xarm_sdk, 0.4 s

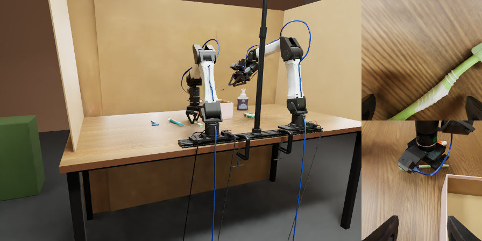R 344 -70 227, 0 82 -57, 100 -1 -1, 48. L 360 176 17, 1 0 -100, -77 64 -1, 85. Camera -877 726 337, 91 -34 -23, -35 -94 0
right.set_servo_cartesian([343.7, -69.6, 227.1, -179.3, -55.0, 88.9])
right.set_gripper_position(428)
left.set_servo_cartesian([359.7, 175.5, 16.7, -179.7, 0.1, -130.0])
left.set_gripper_position(747)

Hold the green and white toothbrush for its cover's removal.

right.set_servo_cartesian([343.7, -69.5, 227.2, -179.3, -55.2, 88.9])
right.set_gripper_position(426)
left.set_servo_cartesian([354.9, 177.9, 13.4, -180.2, -0.4, -129.5])
left.set_gripper_position(739)
